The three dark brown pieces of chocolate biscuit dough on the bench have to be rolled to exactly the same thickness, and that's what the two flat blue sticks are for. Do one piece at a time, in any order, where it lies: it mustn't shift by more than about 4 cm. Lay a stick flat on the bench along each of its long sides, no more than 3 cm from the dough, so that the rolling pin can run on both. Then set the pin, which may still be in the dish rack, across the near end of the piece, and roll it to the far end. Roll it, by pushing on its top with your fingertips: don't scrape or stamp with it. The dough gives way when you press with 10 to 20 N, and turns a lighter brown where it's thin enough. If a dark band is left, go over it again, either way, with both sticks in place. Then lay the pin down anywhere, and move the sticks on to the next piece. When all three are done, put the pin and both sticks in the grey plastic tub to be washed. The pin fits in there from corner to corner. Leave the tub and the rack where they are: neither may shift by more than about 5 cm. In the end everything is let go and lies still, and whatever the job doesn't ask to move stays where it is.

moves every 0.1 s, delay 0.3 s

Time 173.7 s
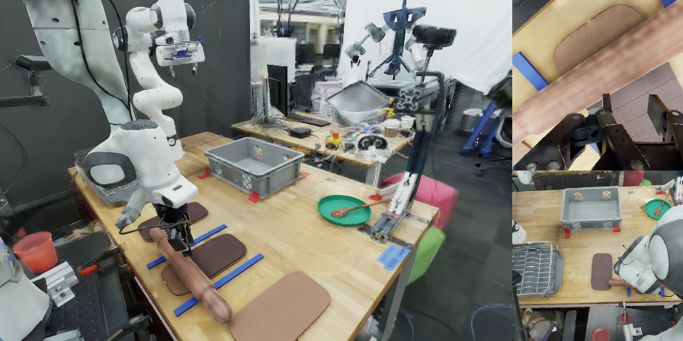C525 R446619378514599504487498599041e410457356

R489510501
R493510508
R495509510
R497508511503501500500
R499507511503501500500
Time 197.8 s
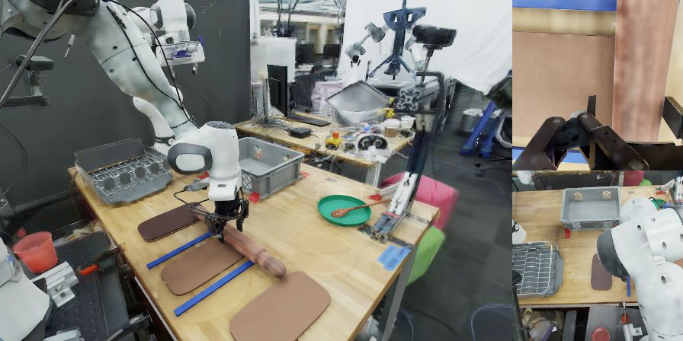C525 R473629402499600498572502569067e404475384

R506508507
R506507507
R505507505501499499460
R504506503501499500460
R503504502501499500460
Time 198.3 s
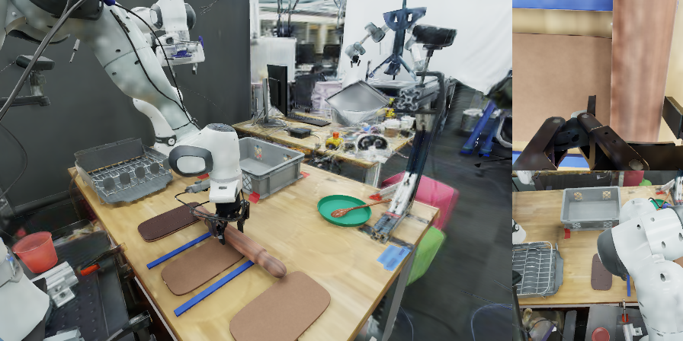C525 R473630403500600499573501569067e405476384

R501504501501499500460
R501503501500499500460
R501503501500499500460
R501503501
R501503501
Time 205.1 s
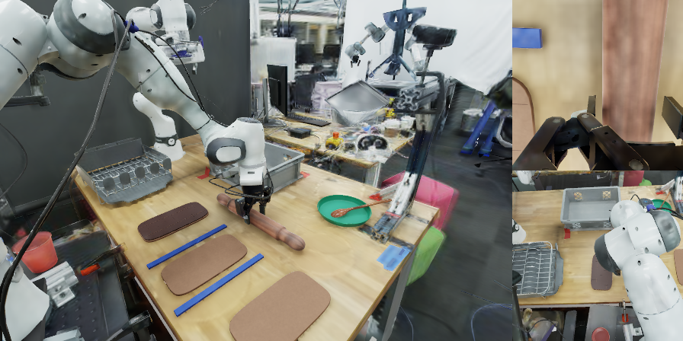C525 R491632430500600500573500569067e409491392

R450472467498473502492
R449484463498471501500
R450489465498470499494
R451490468499470499500
R451489470499470499494
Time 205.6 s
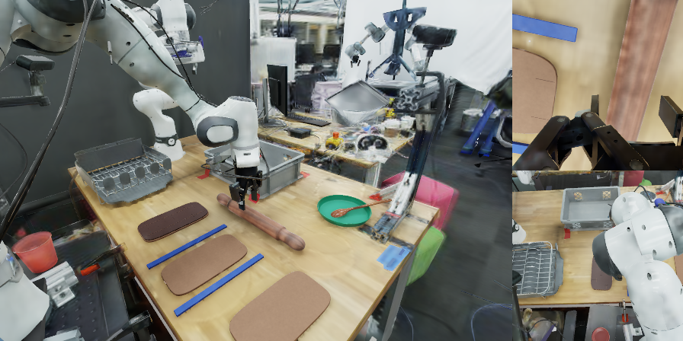C525 R484617428499600501557500582060e403478387

R452488471500469499500
R452488471500469499493
R452488471500469499500
R452488472500469499493
R452489473501469499500
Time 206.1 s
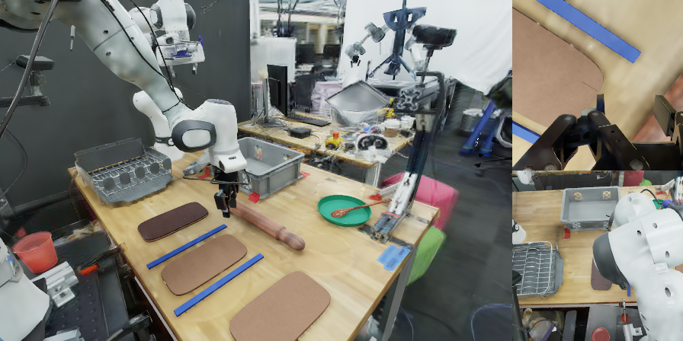C525 R469617418499600499521501598052e398469380

R452489473501469499494
R453490473501469500500
R454490473501469500494
R454491474502469500500
R455491474502469499493
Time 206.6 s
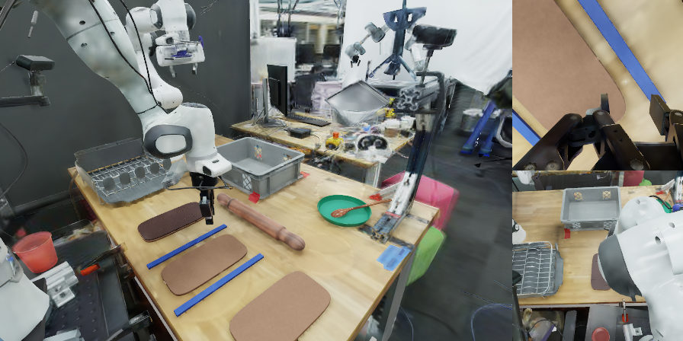C525 R454618409500600498485502599042e396462374

R457491475502470499500
R467490480502477499500
R472491483502480499500
R476492486502482499500
R478493487502483499500
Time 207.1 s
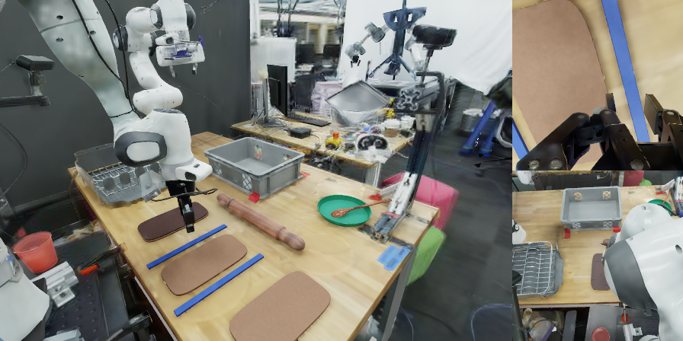C525 R441619402500600498455502589035e394458369

R480493488502485500500
R485495491502488500500
R490497493502492499500
R493498495503494499500
R494500495502495499500
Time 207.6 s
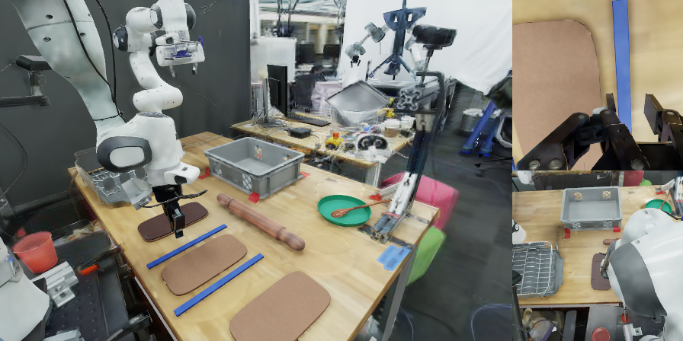C525 R434620398500600498440502580035e394457366

R494502495502496499500
R496504495501496499500
R497503495501497498500
R498502495501497498500
R498501496501497498500
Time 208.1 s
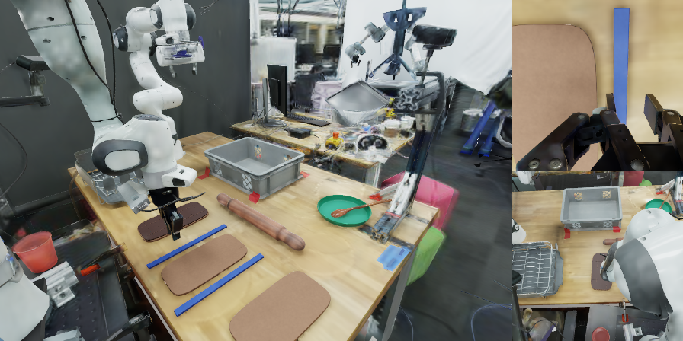C525 R432621397499600499435500576035e396457366

R498499496
R498498496
R498498496
R498498497
R498498498
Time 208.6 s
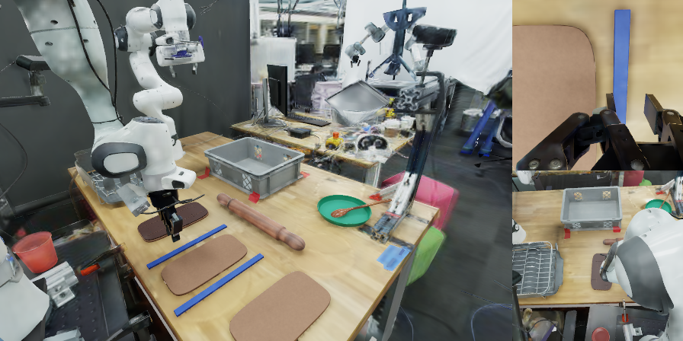C525 R431622397499600500435500576035e397457366

R499498499
R500497500
R500497500
R500497501
R500497501
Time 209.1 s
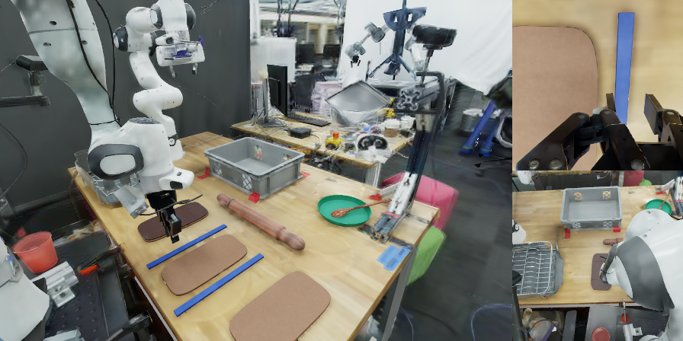C525 R431622396501600500433501574035e397457366

R500497501
R499497501
R499498501
hold
hold
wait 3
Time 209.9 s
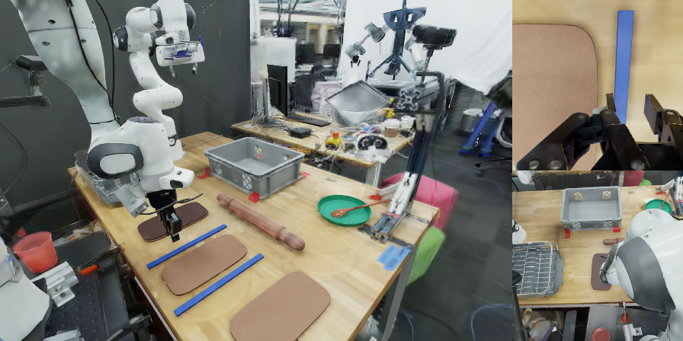C525 R431622396501600500433500574035e397457366

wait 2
R498513501
R496526502
R498538501
R502549499
R505547500
R506541503
R506531506
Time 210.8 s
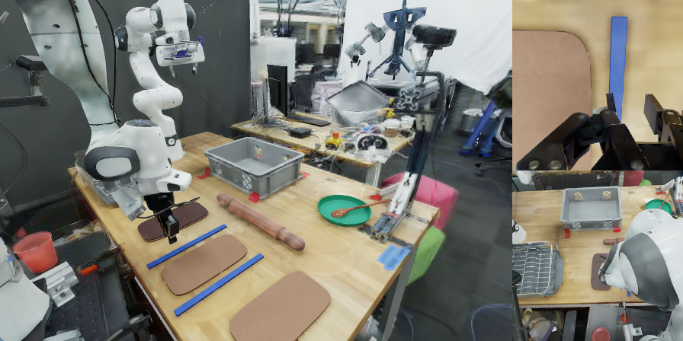C525 R429624396500600501433499574035e400459367

R505522507
R504516507
R503513506
R503512505
R503512505
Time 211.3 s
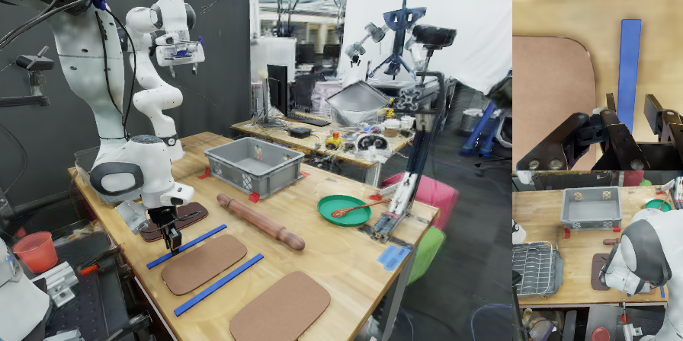C525 R429633395500600500433500575035e408466372

R504512504
R504512504
R503512503
R502510502
R501507501499500500465
R500503501499500500465
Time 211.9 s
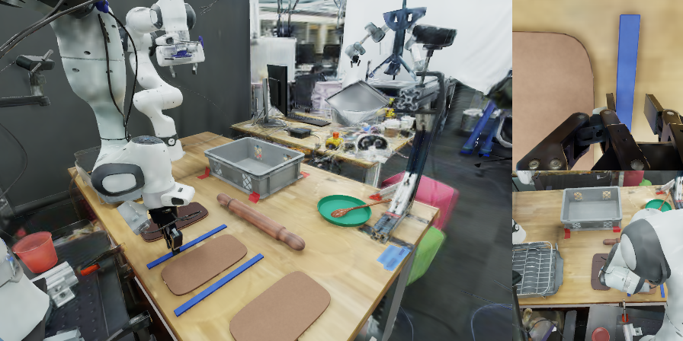C525 R430635396500600500433500574035e409467373

R500500501500500500467
R498500500499500501482
R498500500499500501482
R498500500499500501482
R498500500
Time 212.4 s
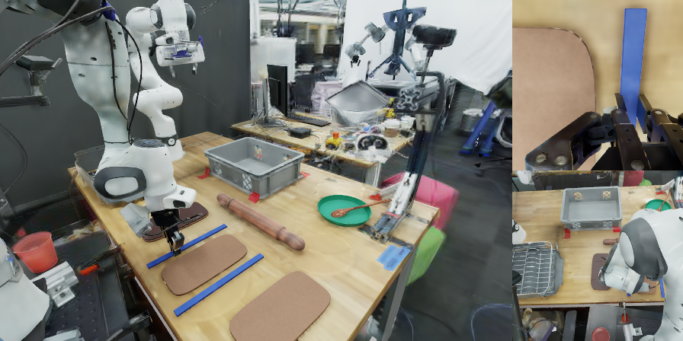C525 R431636396501600500434501575018e411469375

R498500500
R498500500
R498500500
R498500500
R498500500
R498497500
R498494500
R497485501
R497476501
R492475512
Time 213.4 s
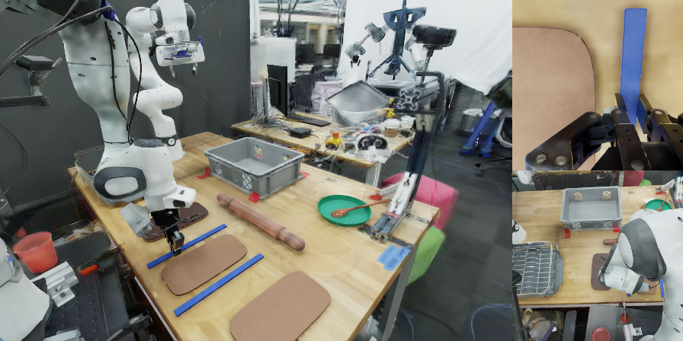C525 R431636396501600500433501574018e410469375

R487474521
R485476527502503500490
R485480525502504500490
R488484519501504500490
R492487513500504501490
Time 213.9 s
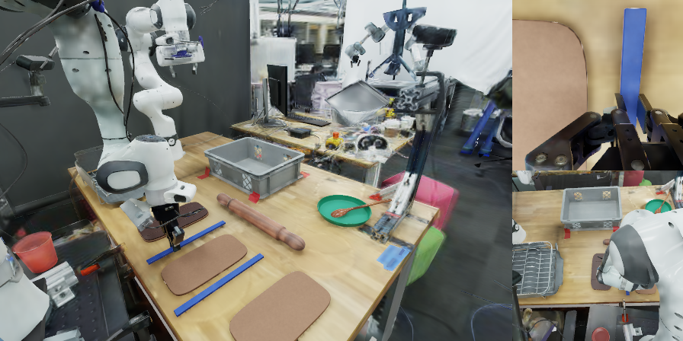C525 R429633401501600499432501573018e403467376

R495488510500504501490
R496489509501504501490
R496490508501504500490
R495491507501504500490
R495492507500504501490
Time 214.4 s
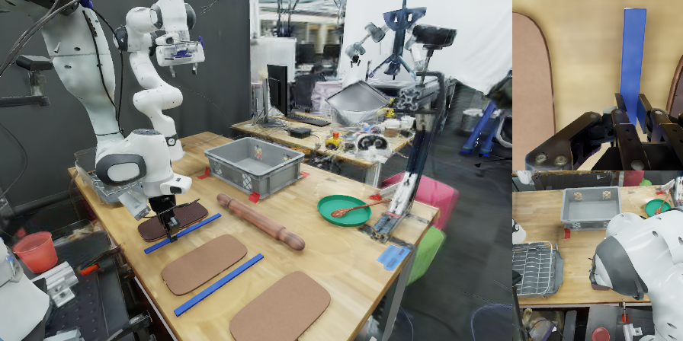C525 R425632407501600499432501574018e397466378

R495493505500503501490
R497493503500503500490
R499493501500503500490
R500493499500503500490
R501494498500503500490
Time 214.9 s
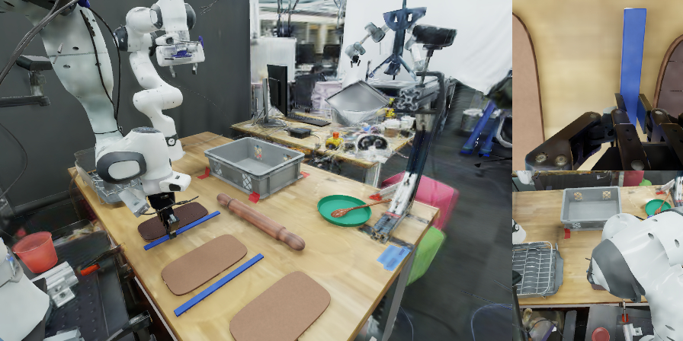C525 R424632411500600500433501574018e395466379

R501494498500503500490
R500494498500503500490
R500494498
R499494499
R498494499
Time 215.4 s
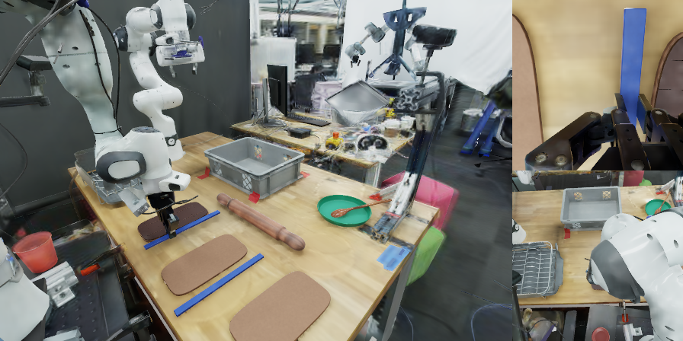C525 R424632411501600500433501575018e395466379

R498494500
R498494499
R499496498
R499497497
R499499496
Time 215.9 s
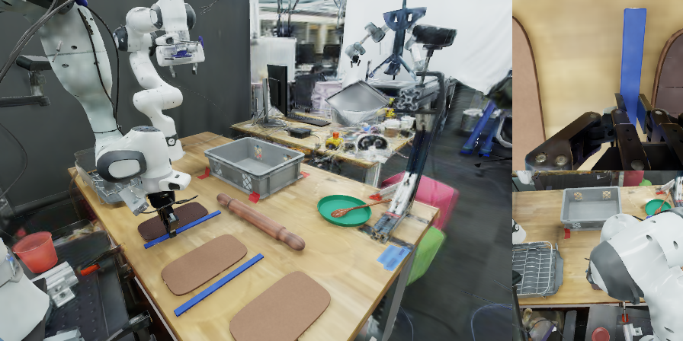C525 R424631411501600500435501576018e394466379

R499500497
R500500498
hold
hold
hold
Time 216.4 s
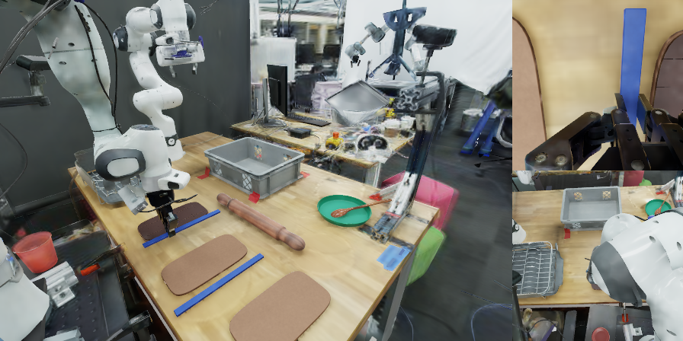C525 R423630410500600500435501576018e394465378

hold
R501505501
R501510502
R501513502
R501517502
R502519502
R503520502
R503519503
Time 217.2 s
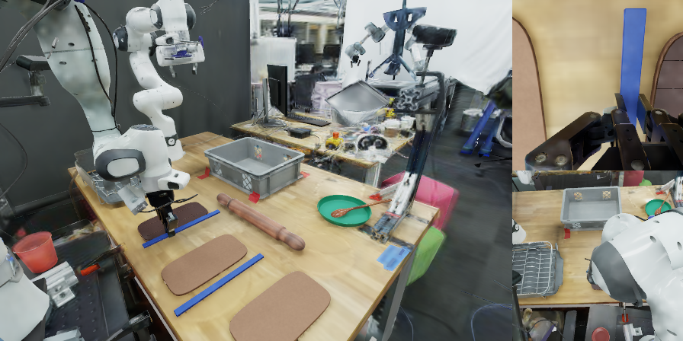C525 R423630410500600500435500576018e394465378

R503517504
R503515506
R504514507
R504513507501499500514
R504513507501499500509
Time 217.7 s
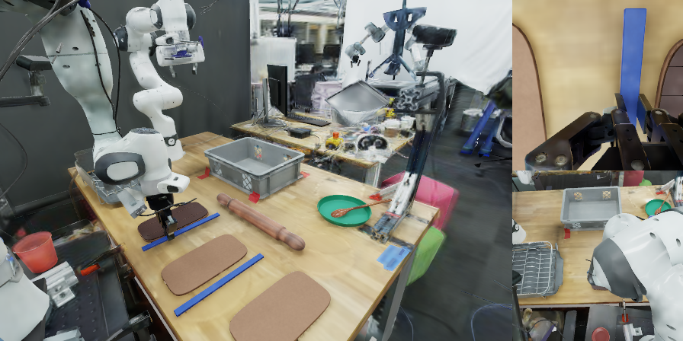C525 R423632409500600499435501576018e396467379

R504513505500499500509
R503510502
R501507501
R500502501
hold
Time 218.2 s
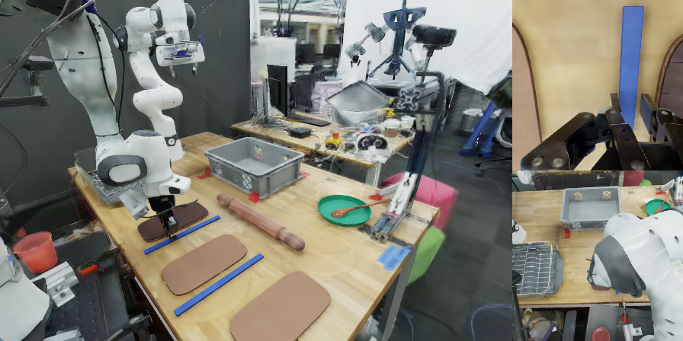C525 R424635411500600500435500576027e398468380

R499497500
R498498499
R498498499
R498498499
R498494499
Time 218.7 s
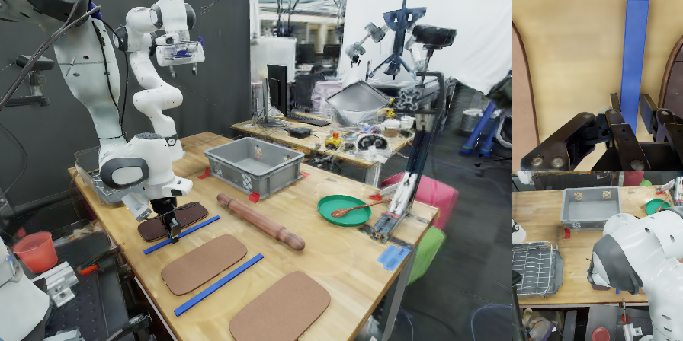C525 R424636411500600499434501576027e398470382

R498491499
R499478499
R500465498
R508453486
R513445472
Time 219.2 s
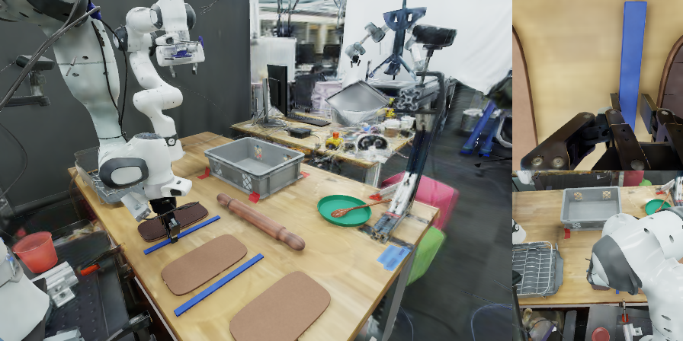C525 R424636411500600499434501575027e398469381

R518453459
R520464450
R521474448
R514484460
R515487462
